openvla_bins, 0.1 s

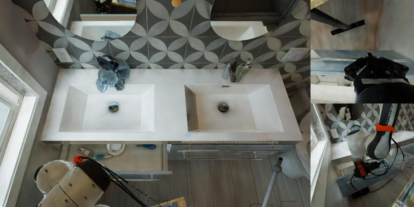R -449 452 1130, 10 47 88, -100 3 9, 0. Camera 1098, 0 -46 -89

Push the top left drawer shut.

128 118 133 131 129 135 0
